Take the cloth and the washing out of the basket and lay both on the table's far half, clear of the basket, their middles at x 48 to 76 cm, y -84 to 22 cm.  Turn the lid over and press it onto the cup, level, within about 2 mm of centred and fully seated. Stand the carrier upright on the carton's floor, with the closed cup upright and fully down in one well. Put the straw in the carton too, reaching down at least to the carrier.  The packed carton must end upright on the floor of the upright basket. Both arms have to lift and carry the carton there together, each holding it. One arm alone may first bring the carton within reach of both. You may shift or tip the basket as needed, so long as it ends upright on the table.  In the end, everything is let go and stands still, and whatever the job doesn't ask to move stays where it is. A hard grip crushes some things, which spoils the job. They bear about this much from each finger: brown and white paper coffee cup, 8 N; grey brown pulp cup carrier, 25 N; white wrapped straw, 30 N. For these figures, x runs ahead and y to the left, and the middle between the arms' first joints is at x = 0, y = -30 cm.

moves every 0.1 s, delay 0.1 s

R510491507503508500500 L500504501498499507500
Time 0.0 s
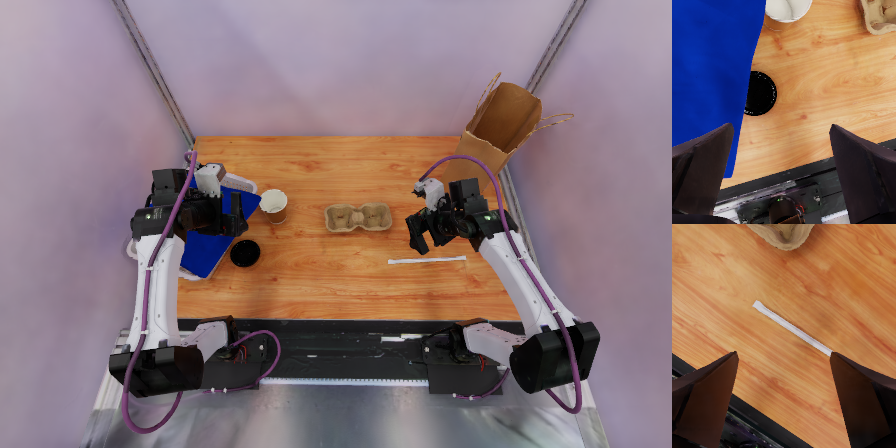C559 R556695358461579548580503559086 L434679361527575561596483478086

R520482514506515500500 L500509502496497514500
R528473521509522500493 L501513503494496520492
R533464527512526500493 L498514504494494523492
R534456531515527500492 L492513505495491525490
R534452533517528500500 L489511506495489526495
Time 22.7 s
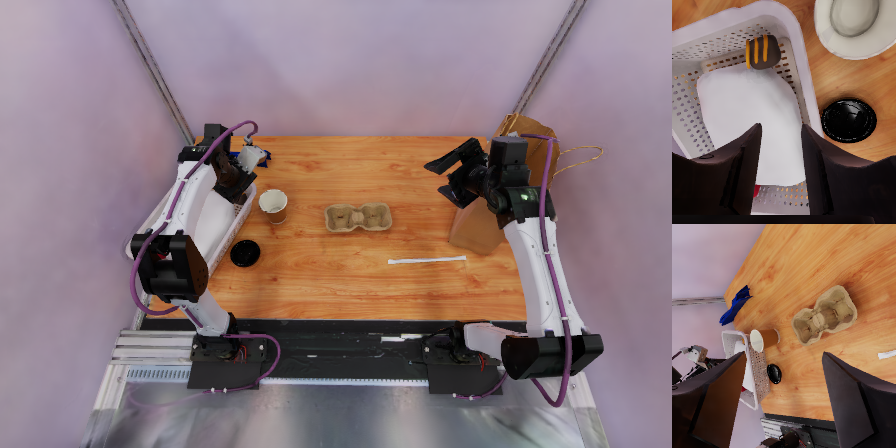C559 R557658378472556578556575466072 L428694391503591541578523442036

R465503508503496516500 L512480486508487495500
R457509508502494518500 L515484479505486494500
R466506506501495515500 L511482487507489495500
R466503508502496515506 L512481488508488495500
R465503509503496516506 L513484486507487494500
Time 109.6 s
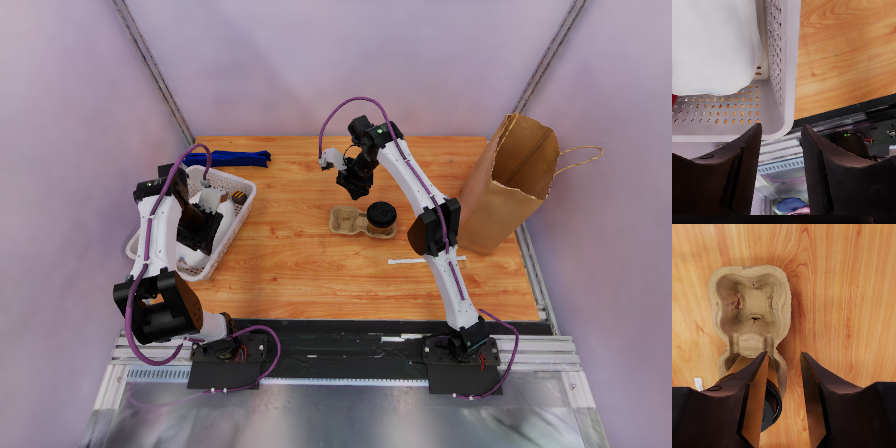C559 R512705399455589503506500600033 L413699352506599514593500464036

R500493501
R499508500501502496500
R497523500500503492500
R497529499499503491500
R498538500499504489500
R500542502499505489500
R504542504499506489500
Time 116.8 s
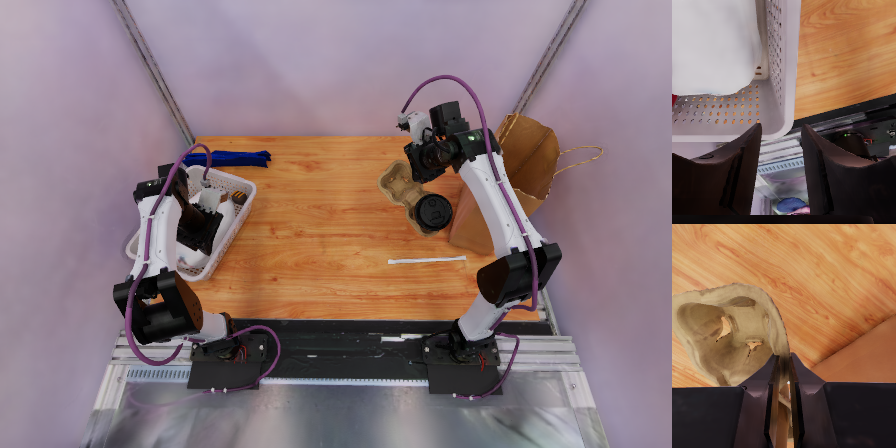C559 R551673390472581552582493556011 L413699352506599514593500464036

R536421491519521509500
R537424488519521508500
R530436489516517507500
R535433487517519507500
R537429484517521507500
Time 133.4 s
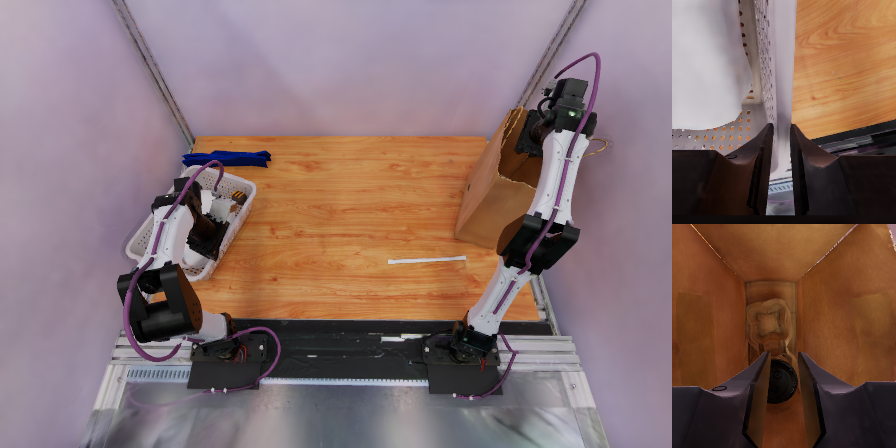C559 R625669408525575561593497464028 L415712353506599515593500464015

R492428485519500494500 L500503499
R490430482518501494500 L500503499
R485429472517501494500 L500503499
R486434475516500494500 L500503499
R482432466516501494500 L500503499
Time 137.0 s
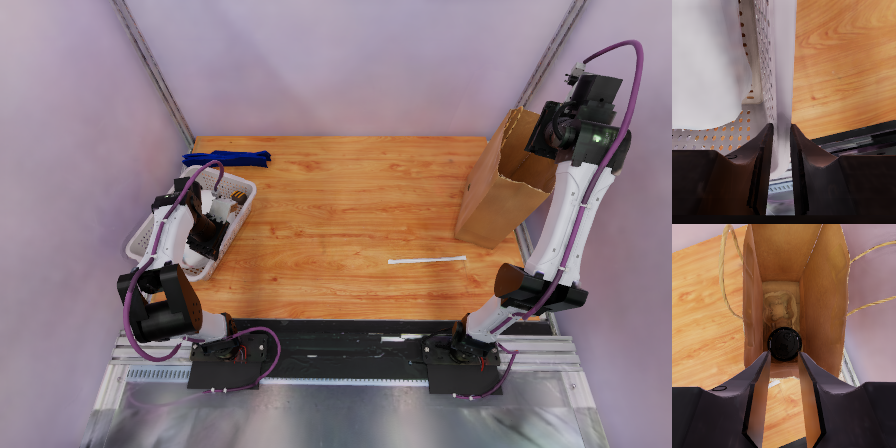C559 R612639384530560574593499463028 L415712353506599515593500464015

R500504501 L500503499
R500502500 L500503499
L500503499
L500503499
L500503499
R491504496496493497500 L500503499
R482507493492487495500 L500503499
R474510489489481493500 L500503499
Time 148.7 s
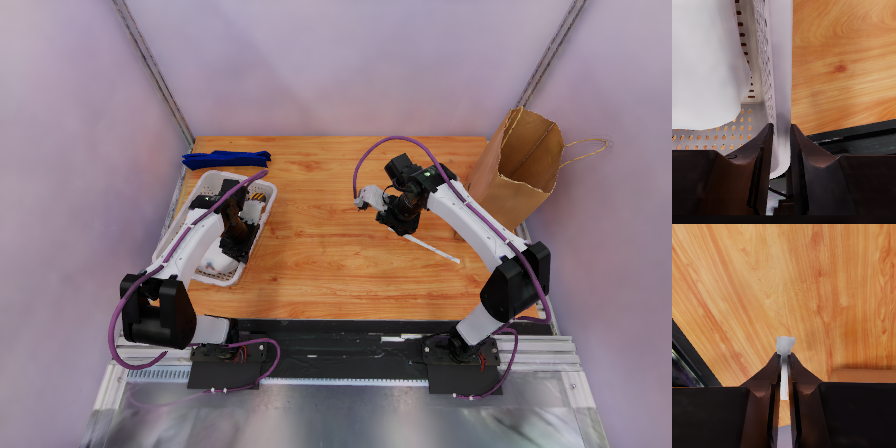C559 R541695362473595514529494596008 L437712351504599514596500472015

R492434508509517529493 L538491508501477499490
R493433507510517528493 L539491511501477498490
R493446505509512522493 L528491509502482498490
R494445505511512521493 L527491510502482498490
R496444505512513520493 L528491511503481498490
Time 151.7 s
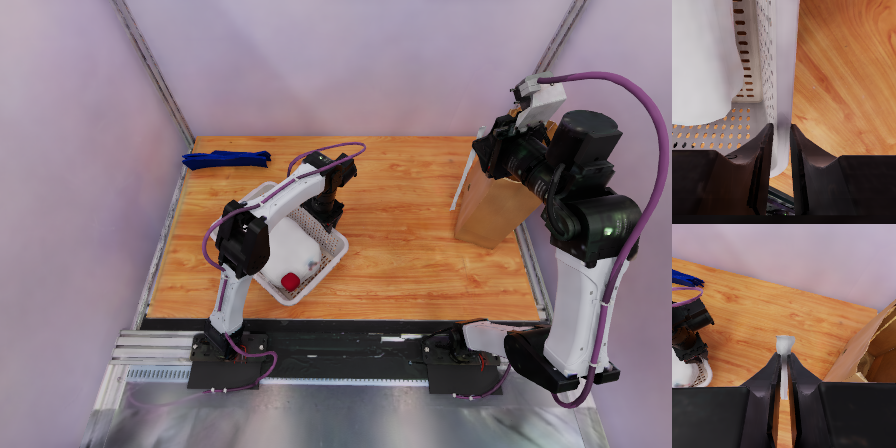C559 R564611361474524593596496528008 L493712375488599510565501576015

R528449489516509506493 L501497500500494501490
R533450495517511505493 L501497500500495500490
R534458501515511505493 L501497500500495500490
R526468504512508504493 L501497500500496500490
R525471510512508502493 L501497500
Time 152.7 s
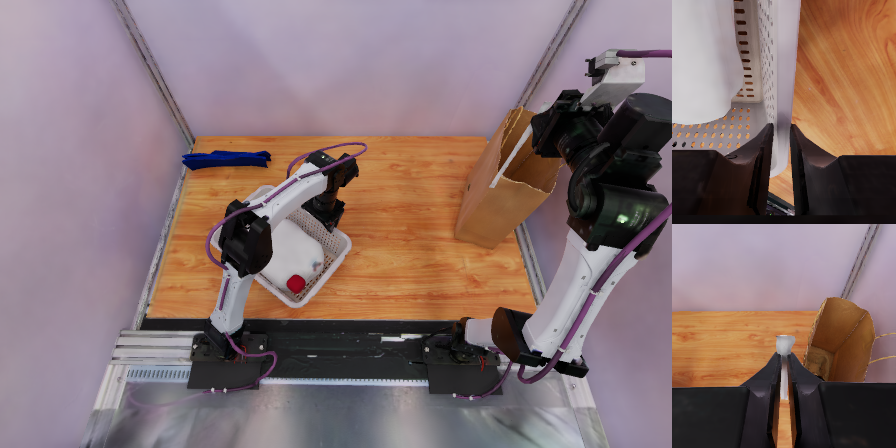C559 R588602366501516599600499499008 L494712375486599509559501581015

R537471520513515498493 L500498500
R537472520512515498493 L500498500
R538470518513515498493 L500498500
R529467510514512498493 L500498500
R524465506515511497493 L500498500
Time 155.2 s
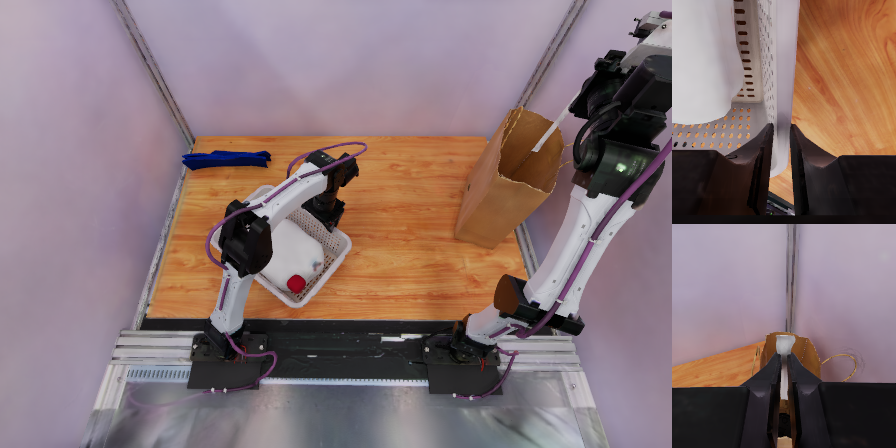C559 R613596382534504594594499466008 L494712375487599509559501581015

hold
R500503499
R500503499
R500503499
R500503500
R500503500
R500503500
R500503500
R500503500
R500503500
R500503500
R500502500
hold
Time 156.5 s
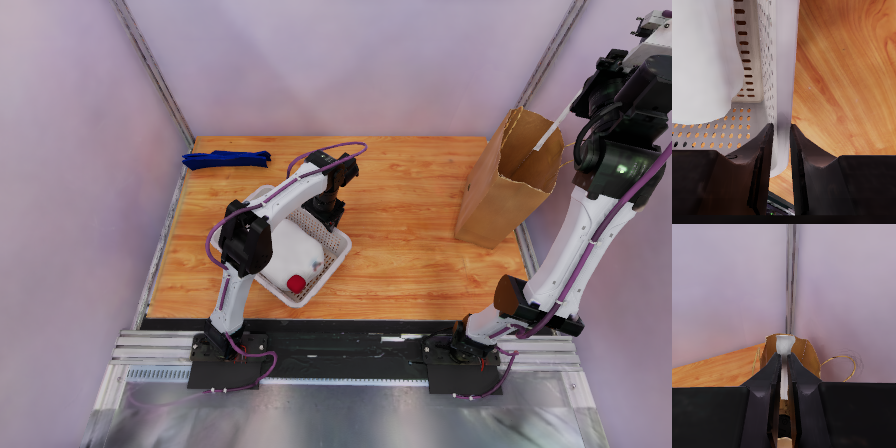C559 R613595382534504594594499466008 L494712375487599509559501580015

hold
hold
hold
hold
L500500500501500500526
L500500500501500500526
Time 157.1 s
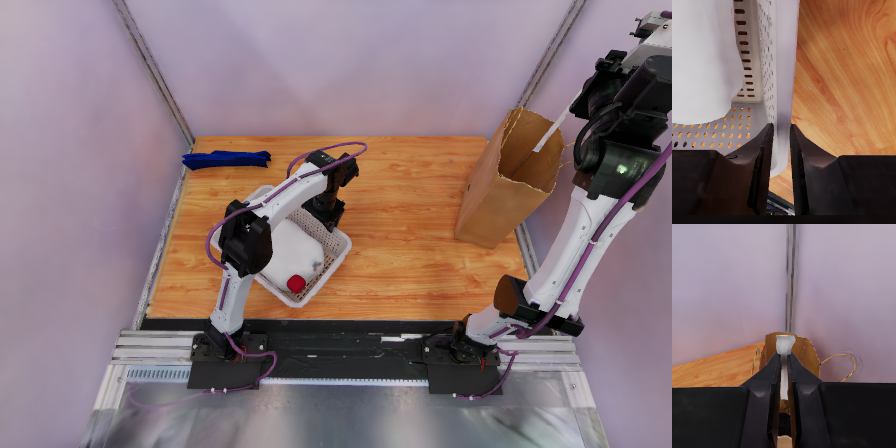C559 R613595382534504594594499466008 L494712375487599509559501580015

L499500500501500500524
hold
hold
hold
L498502499
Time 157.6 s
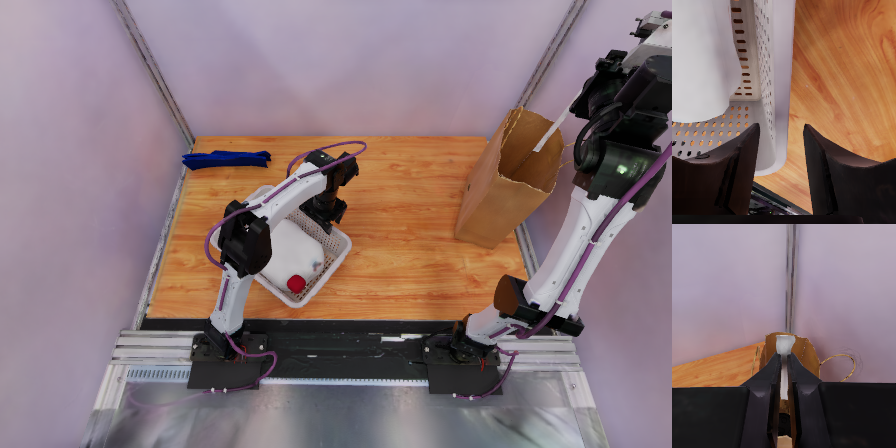C559 R613595382534504594594499466008 L495711375488599510559500580039

R504508511 L498489498500500501500
R508515521498500501493 L498473499501501500500
R511522531 L498458499502501499500
R510516526 L498463499
R512520533498500501493 L490472497501504501500
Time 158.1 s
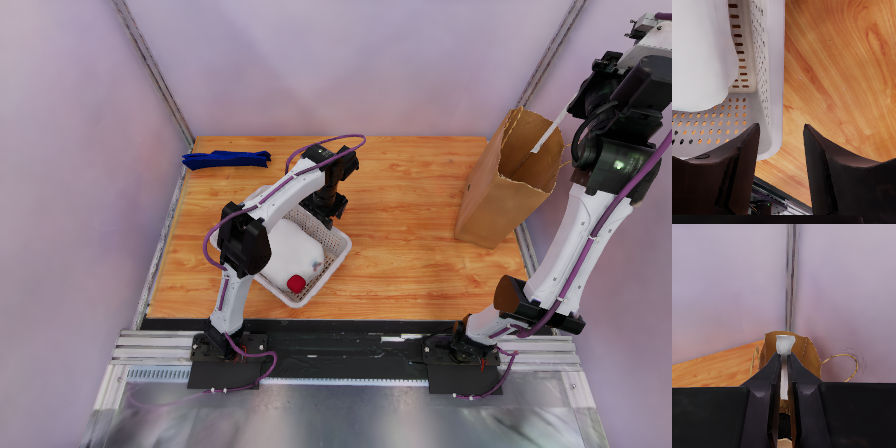C559 R614599385534506594594499466008 L496704377491599513560495580039

R513522537 L482481495501508503500
R514523539498500501493 L481483497502509503500
R515531542496500502493 L476486501502512503495
R515532543496500502493 L471492503501515506495
R513530538496500502493 L469500506500515507500
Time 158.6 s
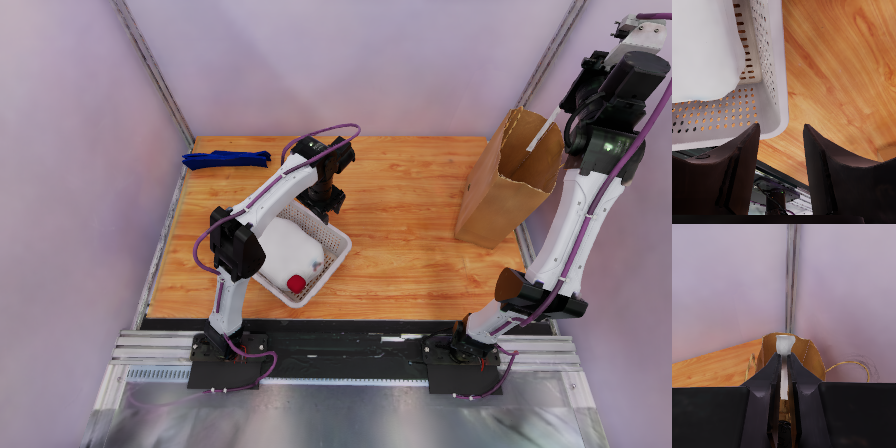C559 R618605394534510593594499466008 L494696375493598517566492575039

R512533537495500502493 L468505508500517507500
R512536537495500503493 L468506507502519506500
R511535535495500502493 L472503509504519505500
R511539535494500503493 L473500511506519503492
R511541536493500503493 L474499514507520502492
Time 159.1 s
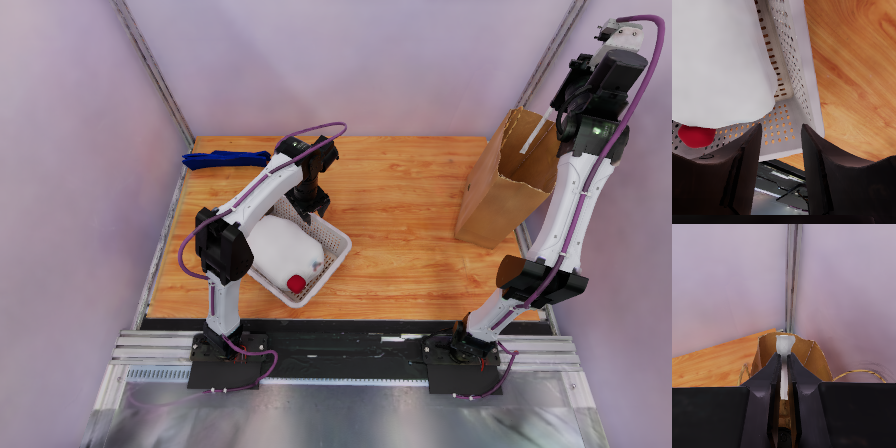C559 R623617407534518592594499465008 L482696375491598517581497559035

R509538534493500503493 L475502513507519502494
R509541534493500503493 L474502514507520502500
R508539532493500503493 L475502515507521502500
R506531526495500502493 L478502515507519501500
R505532524495500502493 L477502515506520501493
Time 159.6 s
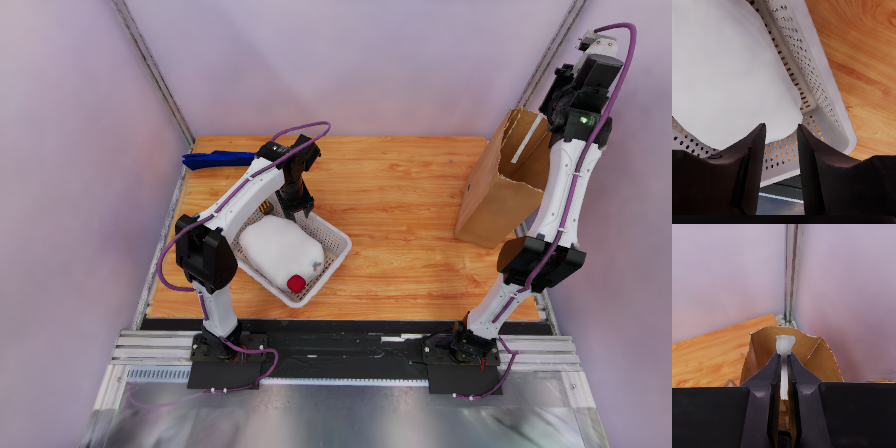C559 R627633418534530589594499465008 L473696376494597524592496539028

R503536521495500502493 L476502514506521500493
R502532518496500502493 L480502513506520500494
R501540518495499503493 L479502513506521499495
R500548519493499503493 L480502513506522499500
R499550518493499503493 L482502513506520499500
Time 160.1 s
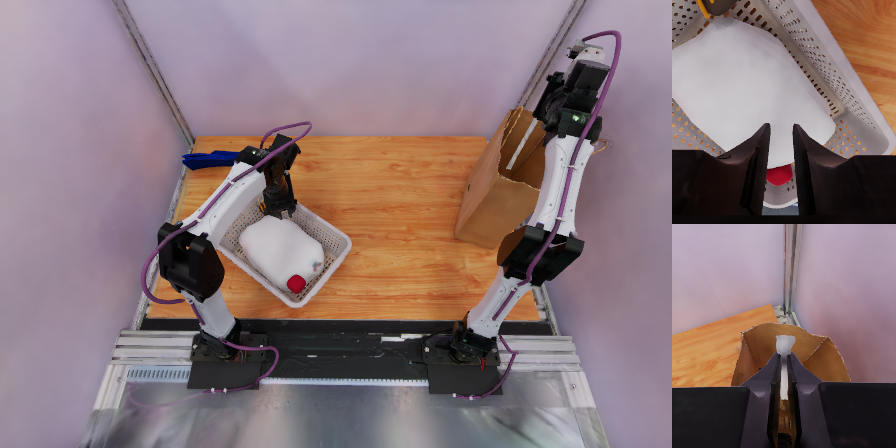C559 R629643422533536587594499465008 L463697378499596529598495518019

R498554518493499504493 L480502513506520499500
R497554517493499503493 L479502514507522499500
R497546516495499503493 L482502513506520499500
R496547516495499503493 L478502514507523500493
R495549515495499503493 L477502515507525500493
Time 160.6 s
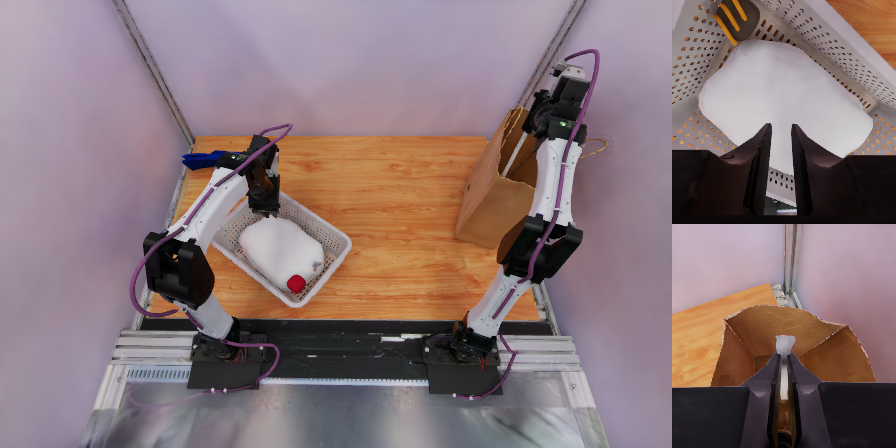C559 R630659425532545583594499465008 L454698379506594533600495496017

R494551513495499503493 L472503514508528500492
R493552513495499503493 L469502515508529499500
R493539511497500502493 L480501513507523499500
R494534510497500502493 L485500513507523498500
R493530509 L488501512506522498500
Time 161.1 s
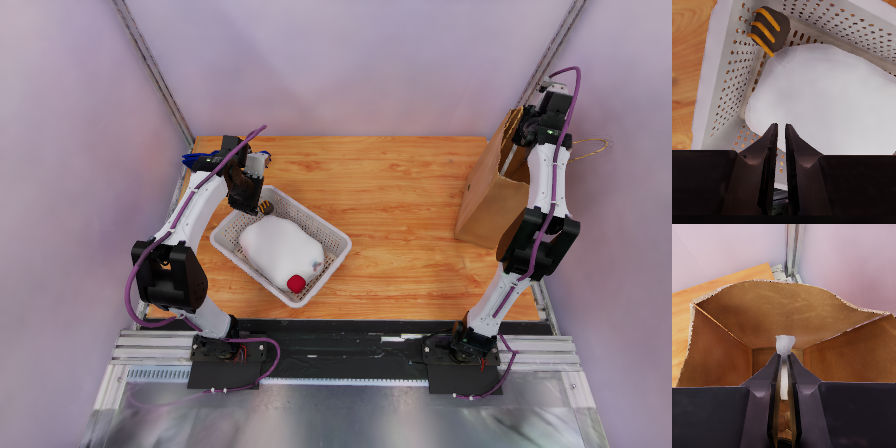C559 R630673427531551580594499465008 L443698381513593535596497473007

R494531509498500502493 L487502511506521498500
R494530507497500502493 L488502511505515498500
R493523507 L491502510505514498493
R493518506 L494501509504513498493
R493515505 L494502509504512498500
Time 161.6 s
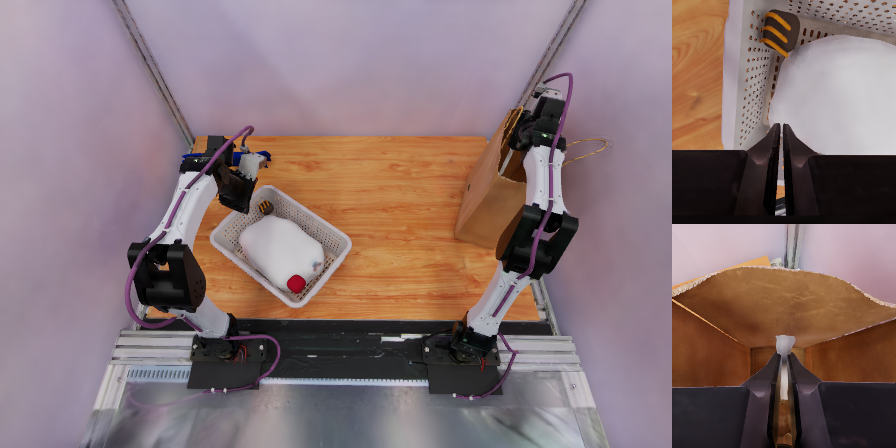C559 R630678428531553579594498465008 L437698383520591536588499453002

R493515505 L493502508503511498500
R493515504 L492503508503510497500
R493516504 L493503508503510497500
R494515504 L494503507502509497500
R496511503 L497504506501507497500
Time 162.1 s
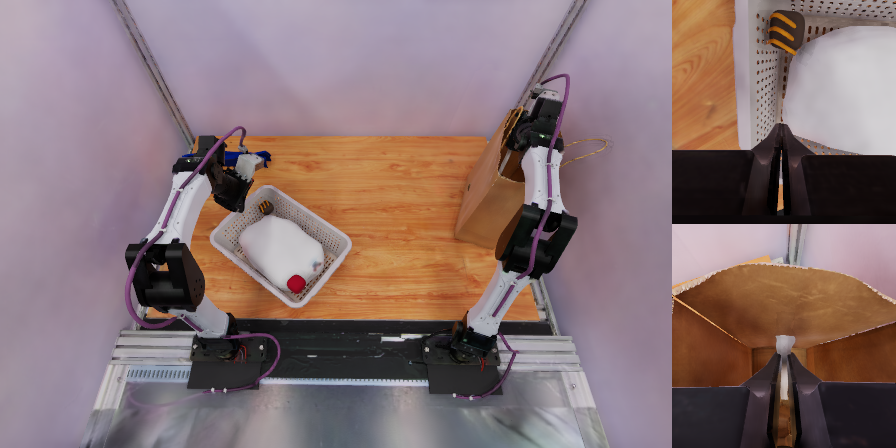C559 R629680428530553579594498465008 L434698384524590536583501444000

R499505502 L500504506501505497500
L502504505500503497500
R501497500 L502504505500502497500
R501497499 L502504505499501497500
R501497499 L502504505499501497500
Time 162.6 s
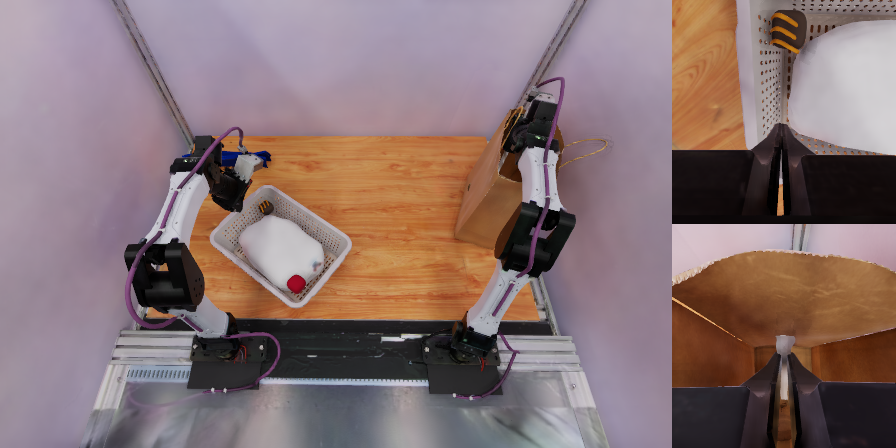C559 R628683429530554579594499465008 L433698384525590537580502440000

R501498499 L502504505499500497500
R501498499 L501504505
R501498499 L500502504
R501498499 L500500504
R501498499 L500497504
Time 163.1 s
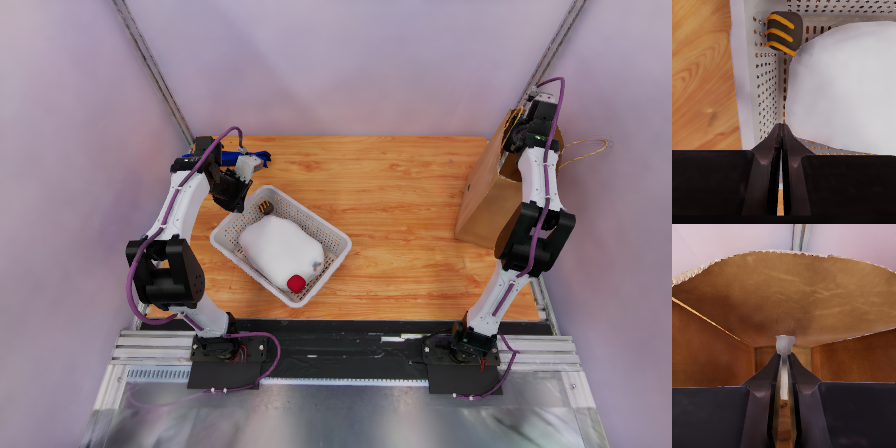C559 R628683429530554579594499465008 L434700384528590535580498440000

R500498499 L500497504
R500498499 L500497503
L500499502
R500498499
hold
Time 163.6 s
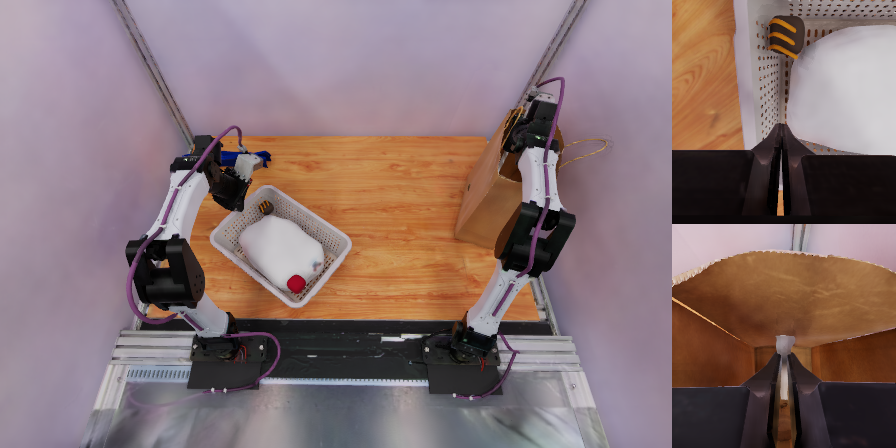C559 R628683429530554579594499465008 L434699385528589536580499440000

hold
R500498499
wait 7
R499499500501500500523
R499499500501500500523
R499499500501500500521
hold
hold
R500497500
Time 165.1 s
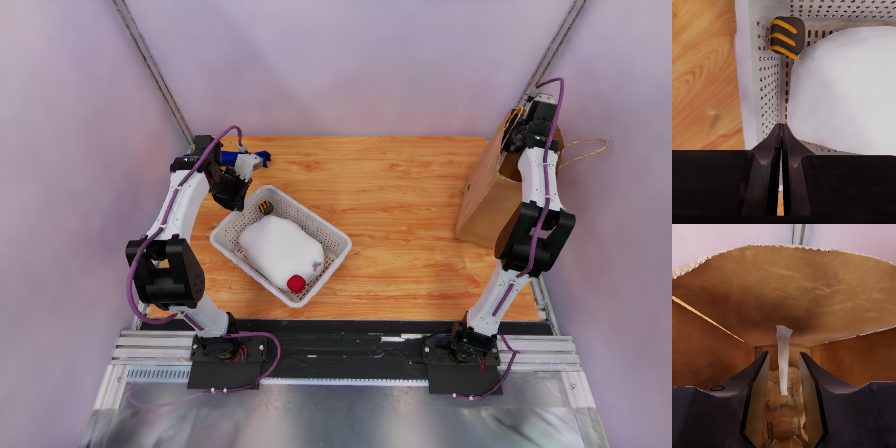C559 R628683429530555578594499465030 L434699385528589536580499440000

R500495501
R500478496
R499463491500500500500
R498449485
R496438482
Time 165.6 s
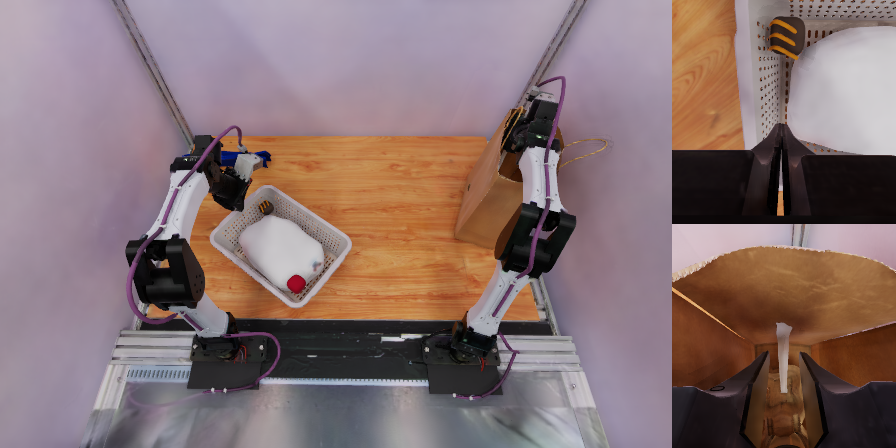C559 R627680428530554579594499465030 L434699385528589536580499440000

R493442473498499501500
R492450464495499502500
R489458452492499503500
R488461444491500503500
R484465437491498503500
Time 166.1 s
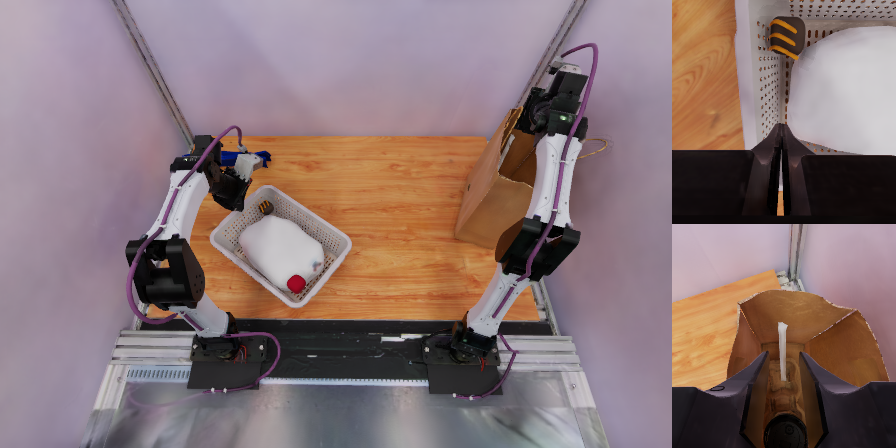C559 R625655420531551580594499465030 L434699385528589536580499440000

R482466434491495503500
R479476439491490502500
R477485445491485502500
R481500463491487502500
R477507468491483502500
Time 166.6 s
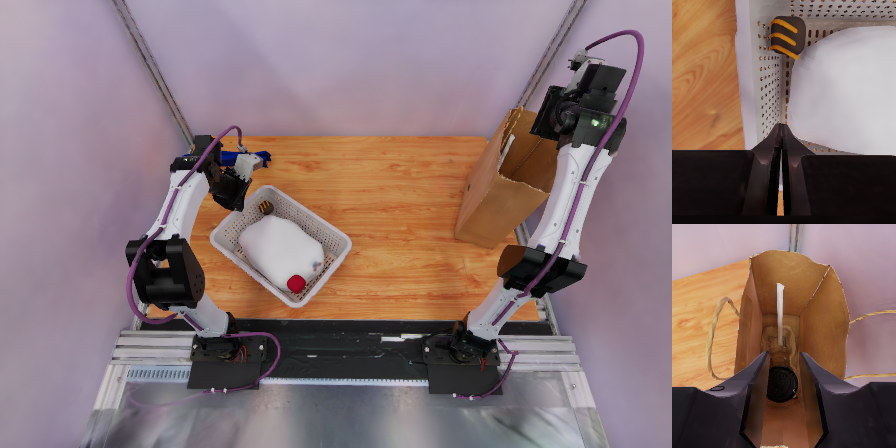C559 R619639399526554580596499470030 L434699385528589536580499440000

R474511470490480502500
R468516467490479502500
R463518465491480502500
R468517473492484502500
R466518480494489502500
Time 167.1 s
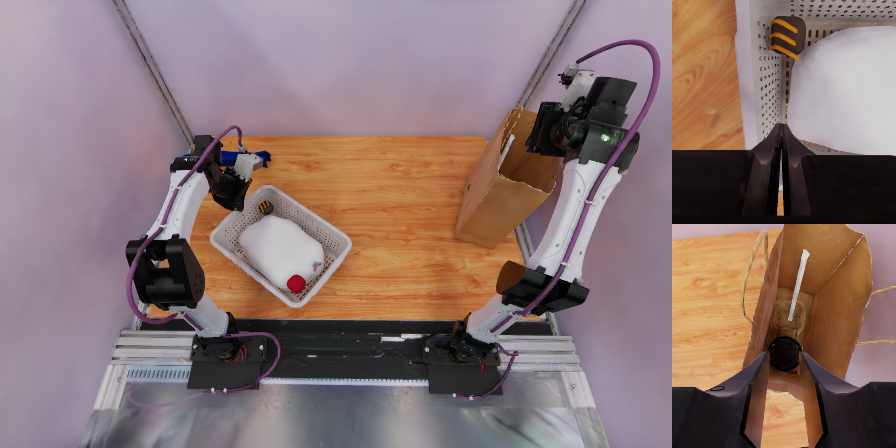C559 R610640386511559580599498488030 L434699385528589536580499440000

R463521487494492502500
R457530488493494503500
R458526489495498502495
R463521490497502501495
R465520492498505501500
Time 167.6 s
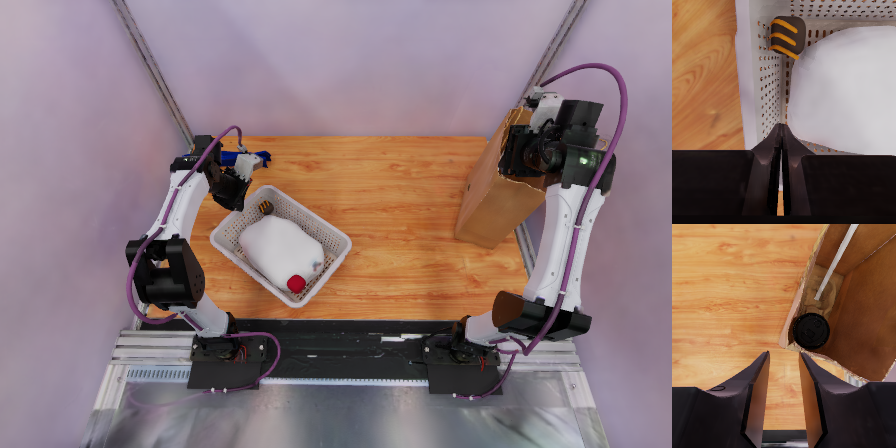C559 R594646377501563578600499500028 L434699385528589536580499440000

R478515498499506501500
R479518499498507501500
R477519498497507501500
R470523495496507501500
R476518497497506501500
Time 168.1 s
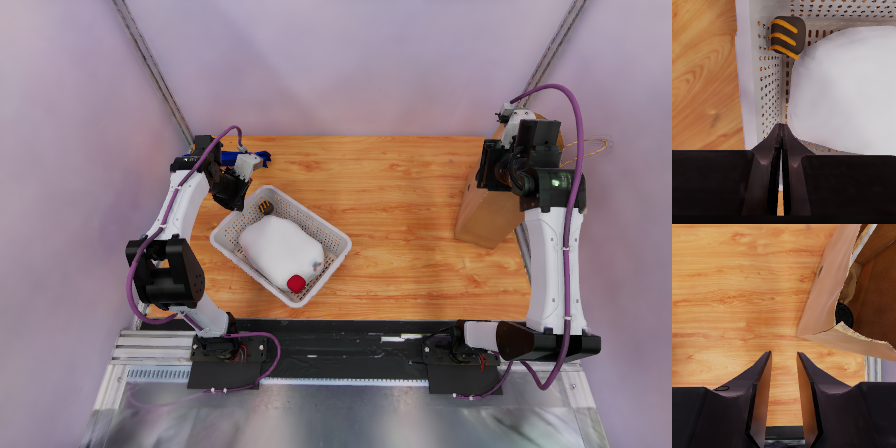C559 R583651373503563578600499498026 L434699385528589536580499440000

R478517496497508501495
R477519496497509500495
R470523493496508500500
R476520496497506500500
R479519496497508499500
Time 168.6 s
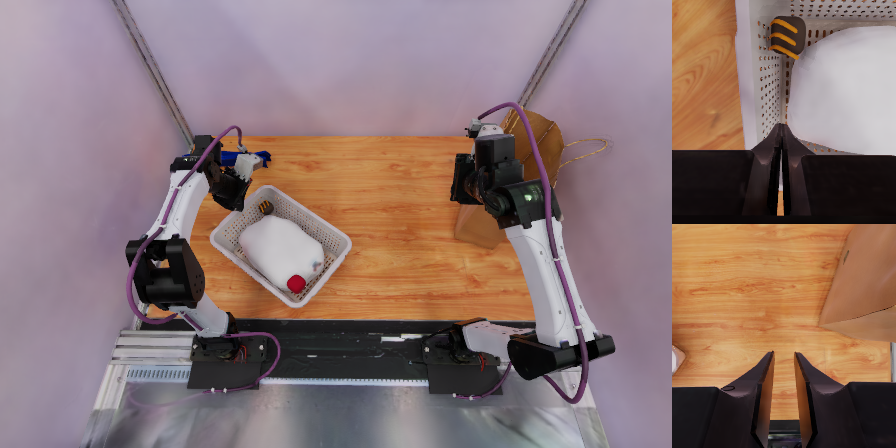C559 R568657368501565576600500498021 L434699385528589536580499440000

R478519495497509499500
R469522492497509499500
R476520494497507499500
R479521494496509498495
R478523494496510497495
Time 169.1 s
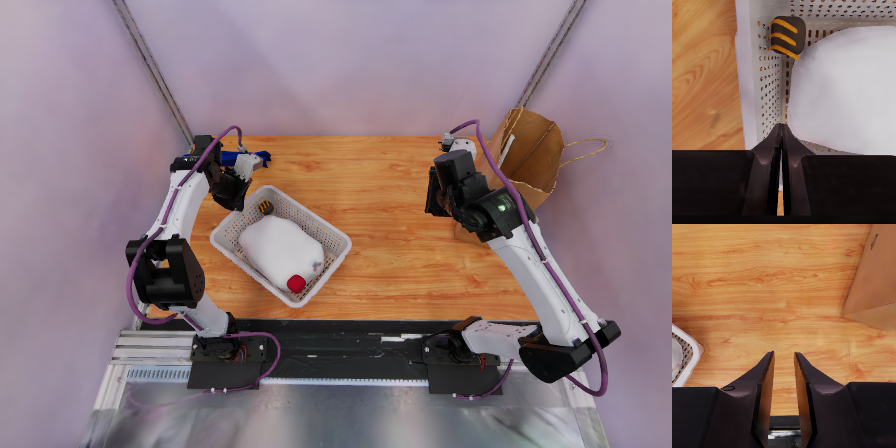C559 R556661364501565576600502497021 L434699385528589536580499440000

R470526491495509496500
R477527493494507495500
R480530493493509494500
R480529491494510494500
R472530488494509493500
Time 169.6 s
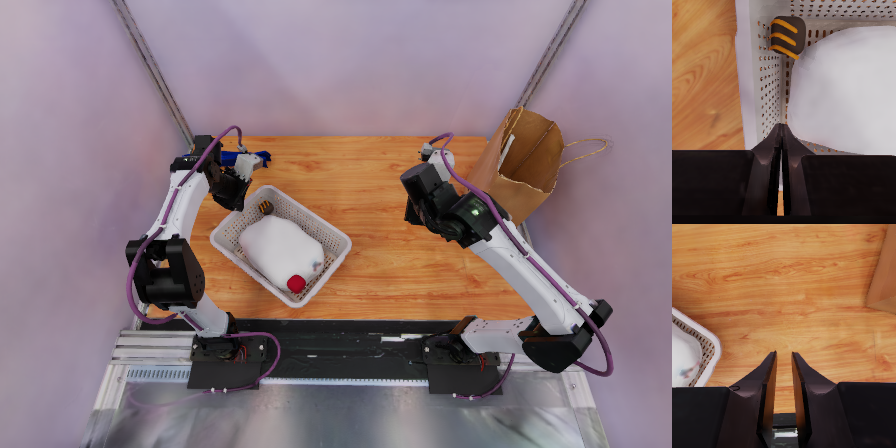C559 R545665361502565576600506493017 L434699385528589536580499440000

R478527490494507493500
R481525491495508493495
R480521491497509494495
R472522488497508494500
R477518491497506494500
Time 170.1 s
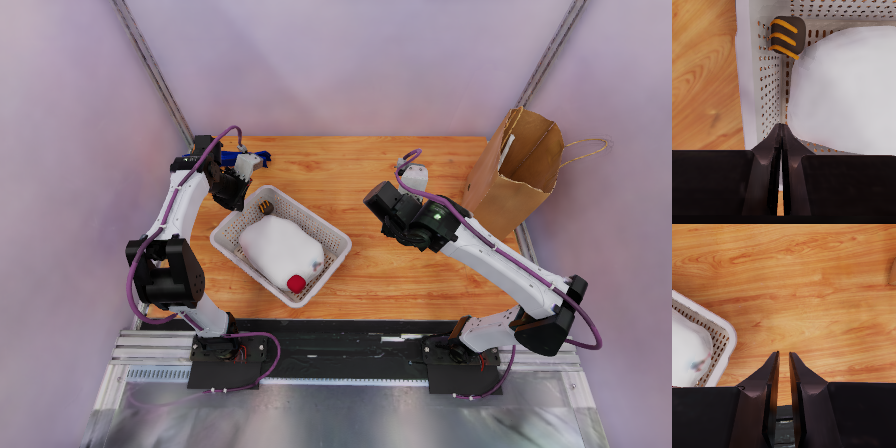C559 R534672356505569572599505488012 L434699385528589536580499440000

R479517493498508495500
R479516494498510495500
R473517492498510496500
R467523490496510496500
R469527490495511497500
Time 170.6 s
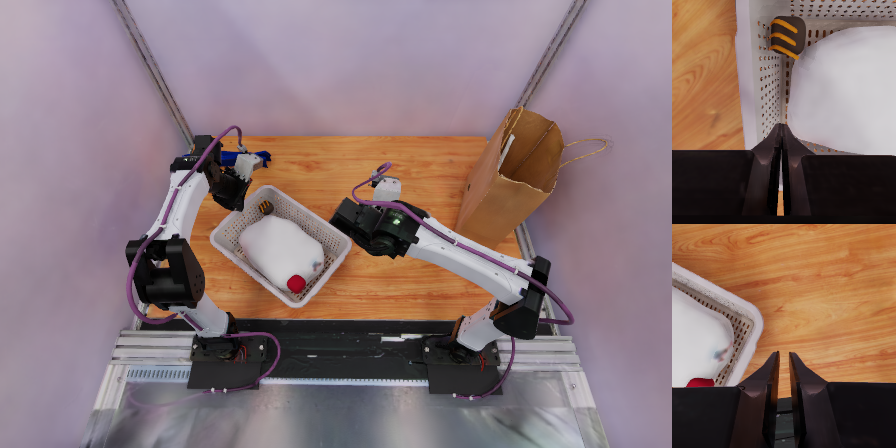C559 R518679351507572569598507483012 L434699385528589536580499440000

R473524492496511497500
R472525492495513499500
R471528492493514500500
R474527492492513500500
R474531491490513502495
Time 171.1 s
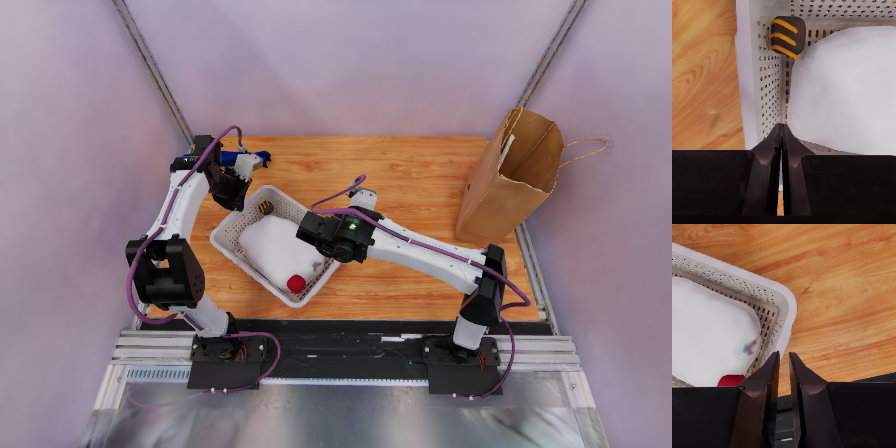C559 R504686349510576565595512471012 L434699385528589536580499440000

R476531490489513502495
R477529490490513502500
R485524490492510500500
R489523490492508498496
R492521490492507497500
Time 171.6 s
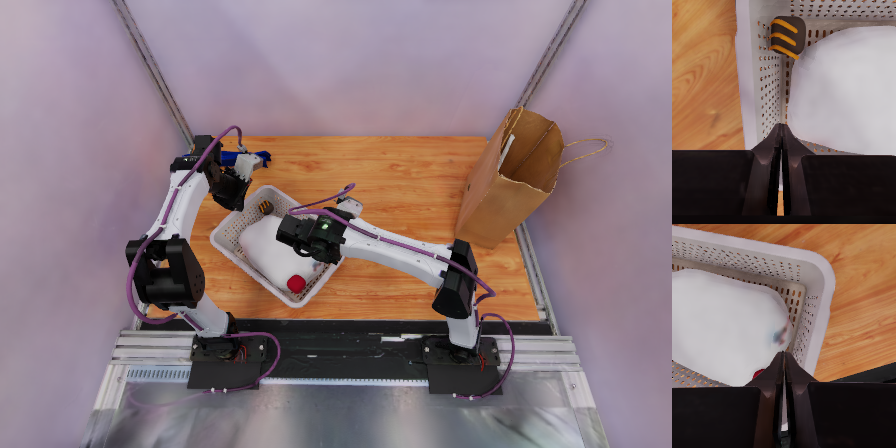C559 R493694348509582557588520457002 L434699385528589536580499440000

R491520492493507497500
R493522492493506496500
R497521491493505495500
R499519492494504494500
R499517492494503494500
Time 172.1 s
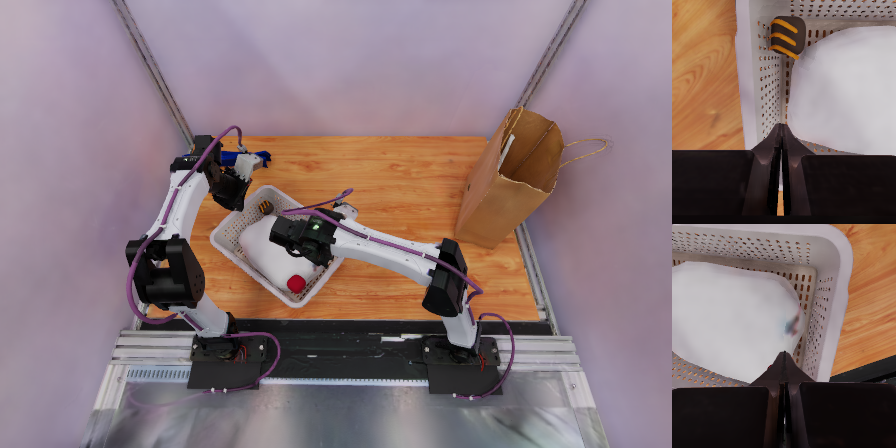C559 R487697347508585553583523450000 L434699385528589536580499440000

R499518493495503494500
R499519492494503494500
R501518492495502493500
R503516493496501492500
R505515494496501492500
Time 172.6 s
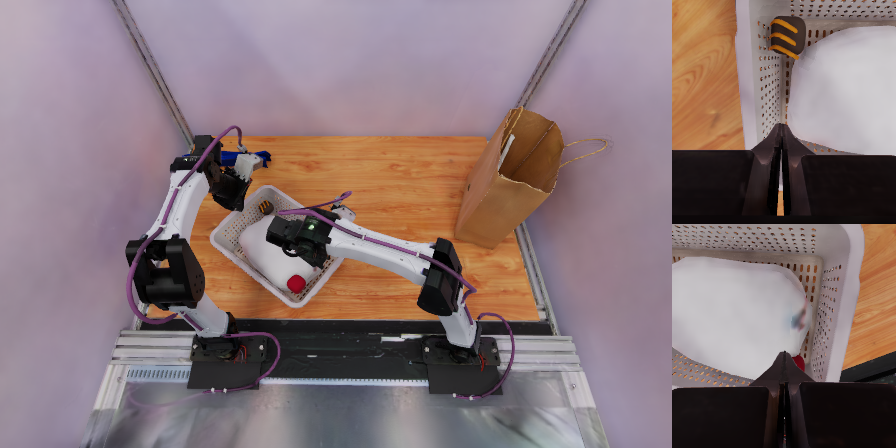C559 R485698347507586550581524446000 L434699385528589536580499440000

R506513494497500491500
R506513495497500491500
R507514495497500491500
R508513495497500491500
R509509495497500493500
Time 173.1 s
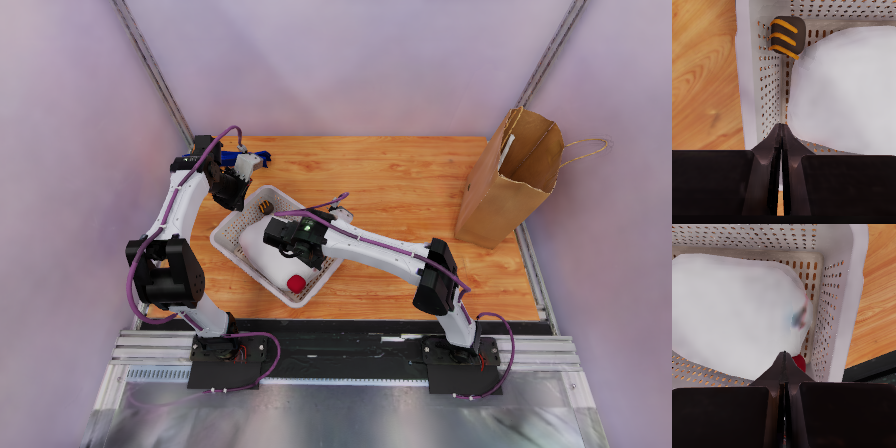C559 R484699347508587549581523446000 L434699385528589536580499440000

R507502497499500496500
R504498499
R502498500
R500498500
R500498501
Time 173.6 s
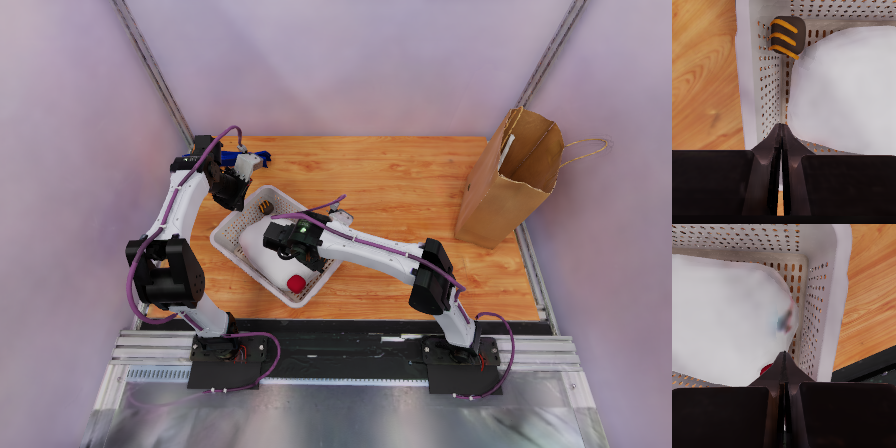C559 R486702345514587547582516445000 L434699385528589536580499440000

R500498501
R500498501
R500498501
R500498501
R500498501
R500498501
R500498501
R500498501
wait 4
